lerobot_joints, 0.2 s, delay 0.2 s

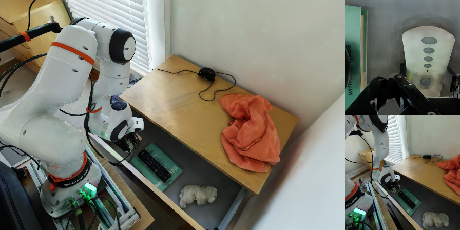R joints 24 59 1 -147 2 207 14, 275 123 -211, 0 -1 -100, -15 99 -1, 51. Camera 72 -433 807, 40 43 -80, 74 -67 1
{"j1.pos": 24.3, "j2.pos": 59.1, "j3.pos": 0.7, "j4.pos": -147.0, "j5.pos": 2.2, "j6.pos": 207.1, "j7.pos": 13.9, "grip.pos": 60}

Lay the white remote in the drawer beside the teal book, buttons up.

{"j1.pos": 23.5, "j2.pos": 56.2, "j3.pos": 0.9, "j4.pos": -149.2, "j5.pos": 1.9, "j6.pos": 206.1, "j7.pos": 13.8, "grip.pos": 100}
